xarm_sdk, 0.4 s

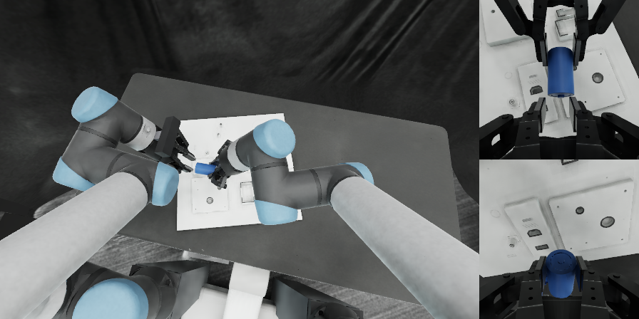R 358 139 108, 0 50 -86, -100 -1 0, 31. L 362 215 120, 1 -49 -87, -100 -1 0, 27. Camera 143 26 758, 37 7 -93, 18 -98 0
right.set_servo_cartesian([357.7, 138.6, 107.8, 179.9, 30.2, -89.7])
right.set_gripper_position(307)
left.set_servo_cartesian([361.8, 215.2, 119.5, -179.8, -29.6, -89.7])
left.set_gripper_position(268)

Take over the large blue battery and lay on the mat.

right.set_servo_cartesian([358.3, 137.9, 107.6, 179.9, 30.2, -89.8])
right.set_gripper_position(3)
left.set_servo_cartesian([357.8, 208.0, 120.7, -179.9, -29.7, -89.7])
left.set_gripper_position(269)
